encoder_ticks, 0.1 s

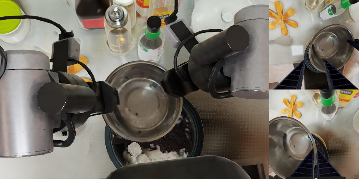R joints -60 -60 31 -130 -87 94 -33, 300 -99 229, 14 33 -93, 37 -89 -26, 9. L joints -78 56 -35 -133 95 99 -8, 267 57 283, 15 -25 -96, 4 -97 26, 47. Camera 159 4 956, 18 -2 -98, -13 -99 0
1365,1370,2396,566,1053,3112,1670,9,1165,2682,1650,538,3134,3175,1958,47

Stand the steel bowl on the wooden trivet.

1349,1370,2412,574,1048,3104,1672,0,1168,2681,1652,537,3134,3177,1959,46
